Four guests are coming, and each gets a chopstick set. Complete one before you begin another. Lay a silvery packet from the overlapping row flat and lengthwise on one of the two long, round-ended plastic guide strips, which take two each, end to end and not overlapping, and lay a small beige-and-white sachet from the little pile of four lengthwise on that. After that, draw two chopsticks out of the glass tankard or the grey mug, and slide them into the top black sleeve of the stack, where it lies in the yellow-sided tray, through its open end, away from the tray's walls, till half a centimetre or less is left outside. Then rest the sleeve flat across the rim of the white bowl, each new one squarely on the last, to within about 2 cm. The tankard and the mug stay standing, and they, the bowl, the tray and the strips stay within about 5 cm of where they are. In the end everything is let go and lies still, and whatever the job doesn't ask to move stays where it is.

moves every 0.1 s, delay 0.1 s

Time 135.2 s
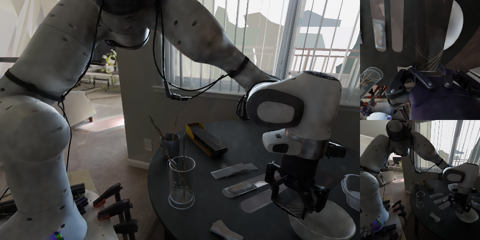C523 R571610352501600497555497417078e468492386

R506516486503511500490
R506511493503508500490
R506510499503505500490
R506509503503503499490
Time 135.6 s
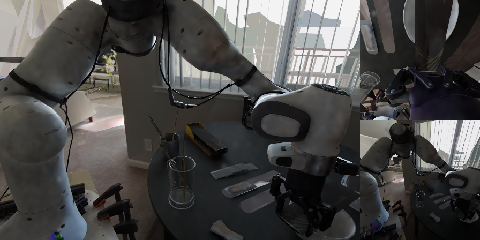C523 R571615346500600497547498412078e472495385

R505509506503502499490
R504508505503502499490
R505508504503501498490
R506508503503501498490
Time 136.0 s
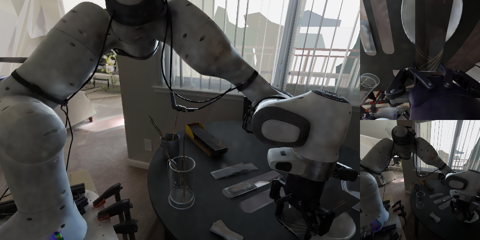C523 R571618346499600497546498411078e473497386

R506507503503501498490
R506504503503501498490
R506501503503501498490
R505500502502501498490
